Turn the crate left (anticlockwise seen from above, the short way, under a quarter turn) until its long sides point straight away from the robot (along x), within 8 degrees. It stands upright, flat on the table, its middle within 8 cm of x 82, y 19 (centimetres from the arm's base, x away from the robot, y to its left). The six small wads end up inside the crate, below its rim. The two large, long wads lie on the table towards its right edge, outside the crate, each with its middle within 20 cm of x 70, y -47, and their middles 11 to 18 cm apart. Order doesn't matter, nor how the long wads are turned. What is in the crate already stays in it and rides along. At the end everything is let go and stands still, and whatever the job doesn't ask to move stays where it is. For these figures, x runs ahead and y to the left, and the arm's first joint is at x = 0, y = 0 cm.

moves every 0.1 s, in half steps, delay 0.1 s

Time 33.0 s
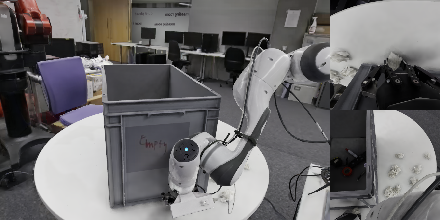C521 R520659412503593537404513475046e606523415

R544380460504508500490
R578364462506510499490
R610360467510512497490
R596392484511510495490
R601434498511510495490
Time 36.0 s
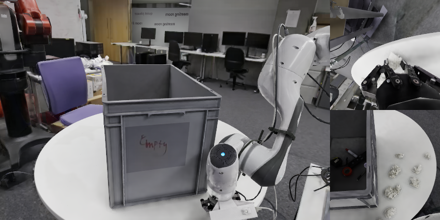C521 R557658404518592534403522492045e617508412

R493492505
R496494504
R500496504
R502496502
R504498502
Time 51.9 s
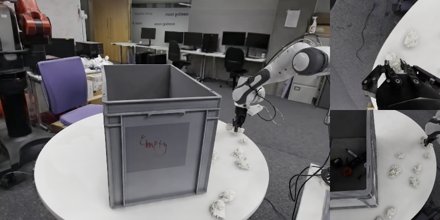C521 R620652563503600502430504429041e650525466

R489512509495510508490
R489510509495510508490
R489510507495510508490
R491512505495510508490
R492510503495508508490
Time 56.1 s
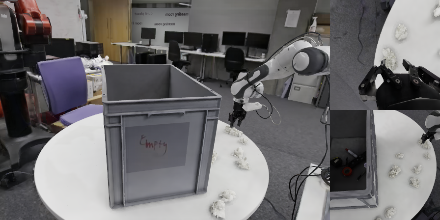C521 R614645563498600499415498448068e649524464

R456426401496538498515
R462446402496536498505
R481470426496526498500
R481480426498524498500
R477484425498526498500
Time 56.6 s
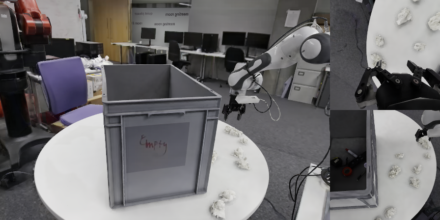C521 R603632550497600496406496467088e646512454

R468484416498528498500
R475486433500522498500
R471488433500522498500
R469492430500524500500
R462496422500528500500
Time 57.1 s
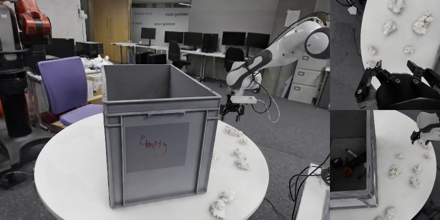C521 R596629538497600494402496481088e645507448

R474498439502522500500
R470500437504522500500
R467504434504524500500
R461506426502528500500
R472506443502522500500
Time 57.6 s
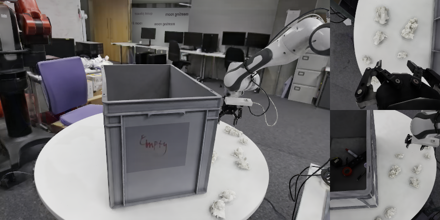C521 R589629527496600492400496494088e643504443

R470510441502522500500
R468512438504526500500
R461518430502528500500
R470514443504522500500
R468518440504524500500
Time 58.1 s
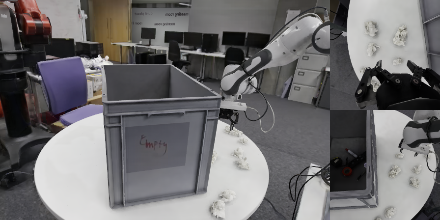C521 R580631514496599491401497510088e640502439

R466524438502526500500
R463530432502530500500
R473524447502524500500
R475528453504522500500
R480530462504522500500
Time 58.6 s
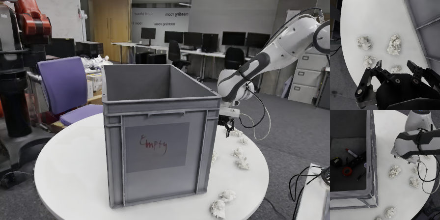C521 R572635503495599490403498525088e637502435

R481534466502522500500
R483534470502520500500
R486532478504516500500
R488532485504514500500
R491530489504512500500
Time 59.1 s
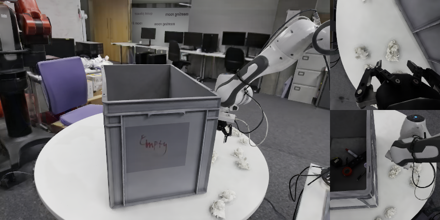C521 R568639497495599490407499536087e635502434

R493530491504512502500
R495528491504510502500
R495528491504510500500
R495528491504510500500
R495524493504508500500
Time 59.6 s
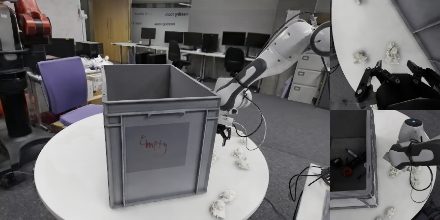C521 R567642495494599490409499541087e633503434

R496520496504506500500
R498516500
R500512502
R500510502
R500510502
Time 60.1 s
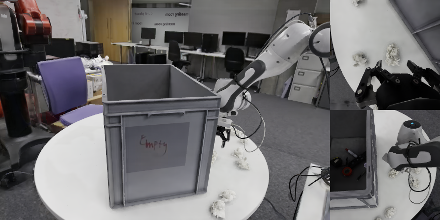C521 R566643494494599490410499543087e632504434

R502510500
R502508500
R504504500
hold
hold
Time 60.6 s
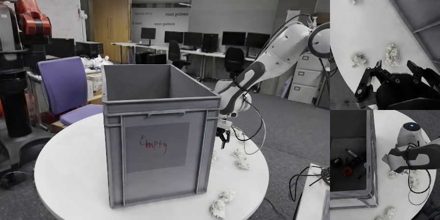C521 R566645494494599492410498544087e632504434

hold
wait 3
R498508498500490502500
R496518496502480502500
R496528496502470502500
R494536495502464502500
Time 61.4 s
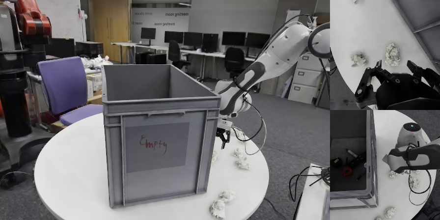C521 R566645494494599492409497541087e631505434

R494546497502470502500
R496552500500480502500
R496550502500486502500
R496546504500490502500
R493536505500492502500
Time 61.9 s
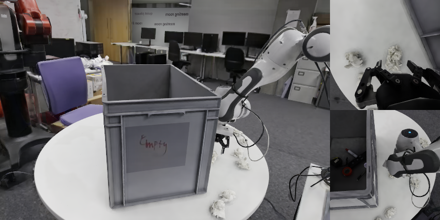C521 R566653492494600492405497531087e629508436

R493528507498494502500
R491524507498494502500
R489524509498494502500
R489524509500494502500
R487526509500494504500
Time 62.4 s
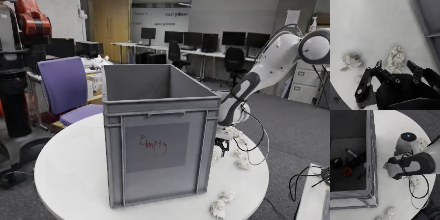C521 R566657492495600492405497531087e627510437

R489522507500494504460
R489516507498494504460
R489510507498494502460
R489506509498494502460
R489506509498494502460
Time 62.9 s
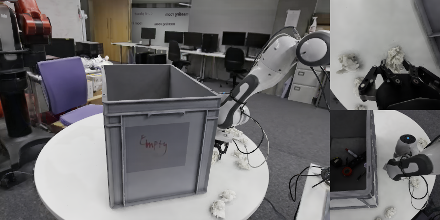C521 R566659492495600493405497530064e626511438

R491506507498494502460
R494508503498494502460
R498508504498496502460
R498506502498498500460
R500506500
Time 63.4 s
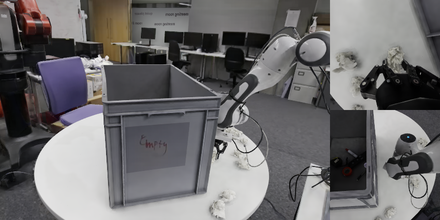C521 R565659493493599493404495528053e627512439

R500506498
R502506498
R502506498
R502506498
R502506498
R502506498
R502506498
R502506498
R502506498
R502506498
R502506498
R503478508500492500490
R506450517502486500490
R512414537504476500490
R519382550504468500490
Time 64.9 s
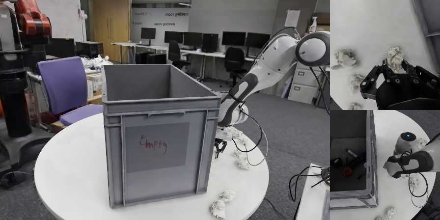C521 R564658495493599493403495524053e628511440

R528368575506460499490
R537366594508456499490
R538392598508460497490
R537422594508466497490
R531444586507468495490
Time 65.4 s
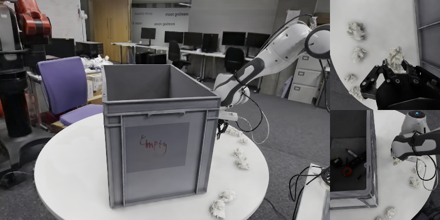C521 R568638511492600495400492501053e635506440

R522466559505476494490
R518476562505478494490
R517482572505478494490
R517484586507474495490
R517486572505480494490
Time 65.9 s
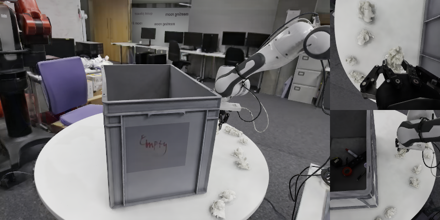C521 R572633524493600497401493486053e637507444

R516490578505480494490
R514494582505478494490
R515496592507474495490
R510496575507480495490
R510504577507480495490
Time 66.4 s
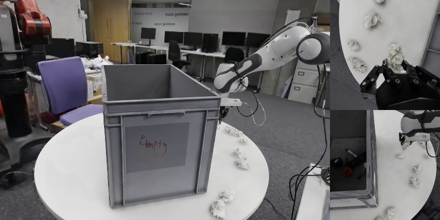C521 R575632539494600499404494472053e638513451

R510508581505478494490
R509510589507474495490
R506508575504478496490
R506516577506478497490
R506524579506474497490
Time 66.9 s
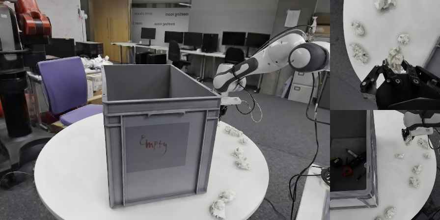C521 R578635553494600501409495460053e638522458

R507532587507472495490
R503524571507478495490
R501538568507476495490
R498546562507474495490
R496548558507474495490
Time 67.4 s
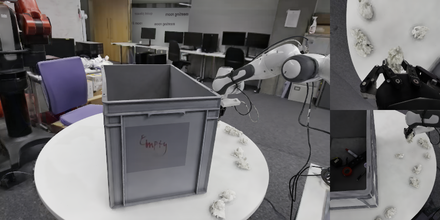C521 R580641564494600502414496448053e638532464

R495538548506478497490
R494534540506482497490
R493526531504484496490
R491522525505486494490
R490518521505486494490
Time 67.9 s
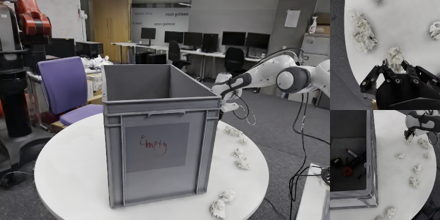C521 R582651571494600503422497437053e638545469

R490512519505488494490
R490506515504490496490
R493504513504492496490
R493502511504492496490
R493504511505492494490
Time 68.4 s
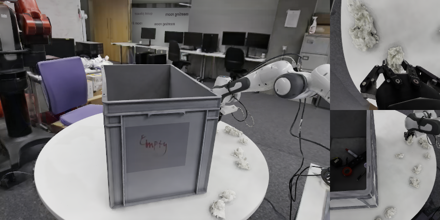C521 R581656573494600503425498433053e638552470

R493502511505492494490
R491498509505494494490
R491494507504494496490
R491490505504496496490
R493490505504496496490
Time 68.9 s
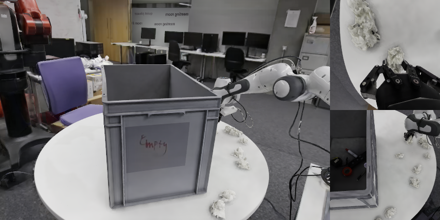C521 R581658574494600504427498432053e638554471

R493490505504498496490
R493490505504498496490
R494492503
R494494501
R494496501
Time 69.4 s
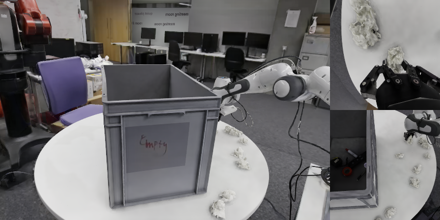C521 R581657575495600505428499430053e638554471

R496498500
hold
hold
hold
hold
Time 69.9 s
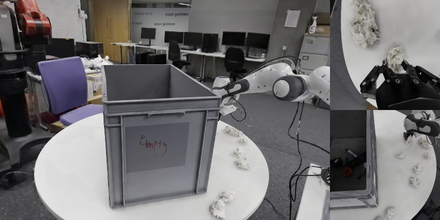C521 R580657575495600505429500430053e637554471

hold
hold
R502500500500500498520
R502500500500500498520
R500500500500500498520
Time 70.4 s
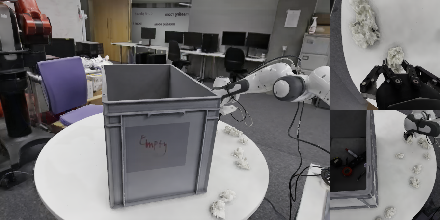C521 R580657575495600505428500431056e637554471

R500500500500500500513
hold
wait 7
R500474498
R500450496500498502500
R503412492
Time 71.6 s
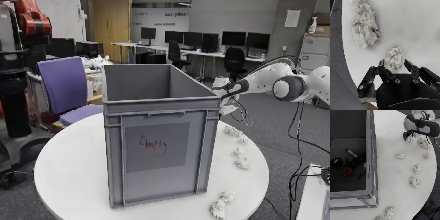C521 R580656575496600506428501431073e637553470

R507380487
R512366477496498500460
R515364469494498499460
R516384465492498499460
R516408463492498499460
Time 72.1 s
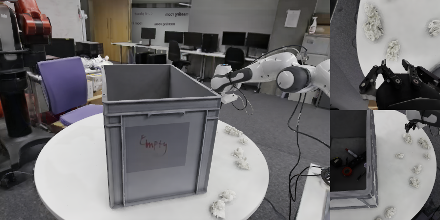C521 R580638577495599509428502431059e638544469

R514446465492498499460
R509474469494498501461
R507494471494498501471
R507500475494498501481
R504498476496498502492
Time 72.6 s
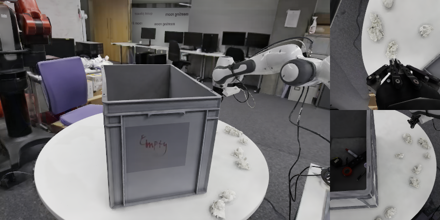C521 R581627576496600507428502431004e639537467

R502496478
R502494480
R501496486
R501500492
R500504498
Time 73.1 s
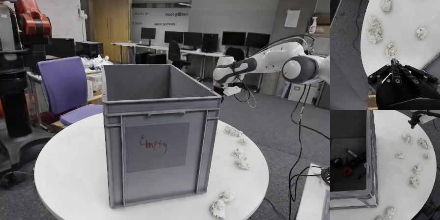C521 R582626573495600506428501431000e640534466

R498506500
R498506502
R498504504
R498500504
R498500504
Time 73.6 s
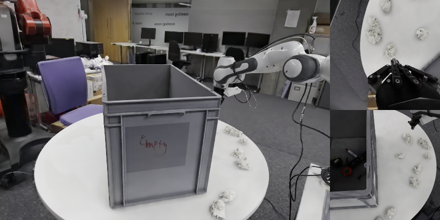C521 R582627572495600506428500430000e640533466

R498500504
R498500504
R498500504
R498500504
R498500504
R498500504
R498500504
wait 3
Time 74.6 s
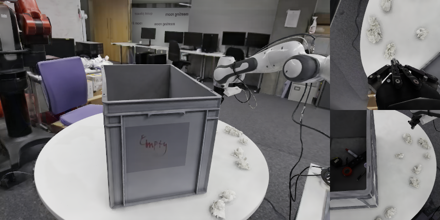C521 R582626573495600506428500430000e640533466

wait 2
R498504498498498500500e498506502
R491504493498494502500e498504502
R482504484495490506500e498500500
R468506475493486511500e498498498
R455508465490480515500e496494496
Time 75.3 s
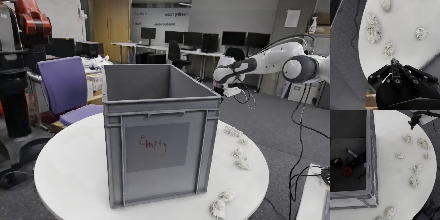C521 R580627572492600504430498428000e640534466

R446510456490476521500e497492494
R437512447492472523500e497488492
R432512439491468527500e497482490
R426510434493466531500e497478488
R423508432496464536500e497474486
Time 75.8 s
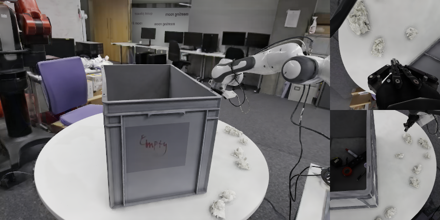C521 R568629565477597495445483418000e639535466

R423506430498464538500e497472486
R423502426502464538500e498468484
R427498424504466541500e498464482
R429494424508468541500e500460480
R435490425510470541500e500456478
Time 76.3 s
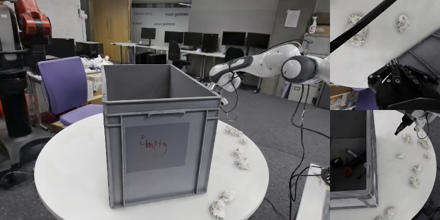C521 R551630554453587485473470409000e638534465

R441486428514474540500e500454478
R447486428516478538500e500452476
R455486431518482536500e502452476
R463488434519484534500e502452476
R470490437521488530500e502454476
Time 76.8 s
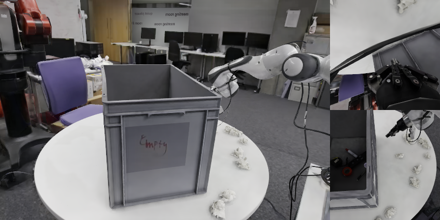C521 R538629545434573482495472404000e637533464

R476494441521490526500e502454476
R484496444522494522500e502456476
R487498446522496518500e502456476
R493502449521498514500e502458476
R499502452521500512500e502458476
